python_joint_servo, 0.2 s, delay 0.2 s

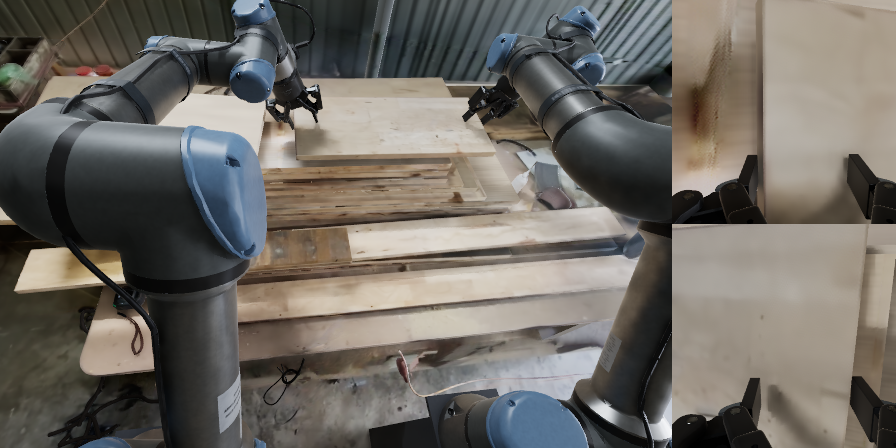R joints -101 -130 -58 -78 111 -16, 753 -489 286, 12 34 -93, 10 -94 -33, 62. L joints -97 -126 -69 -64 72 -11, 744 5 284, 16 -33 -93, 1 -94 33, 62. Camera 25 43 849, 55 -13 -82, -10 -99 9
right.servo_j([-1.764, -2.273, -1.019, -1.364, 1.942, -0.275])
right.gripper.move(0.062)
left.servo_j([-1.684, -2.190, -1.202, -1.116, 1.261, -0.196])
left.gripper.move(0.062)

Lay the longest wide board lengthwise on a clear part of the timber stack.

right.servo_j([-1.762, -2.280, -1.043, -1.337, 1.950, -0.276])
left.servo_j([-1.688, -2.198, -1.227, -1.082, 1.252, -0.195])
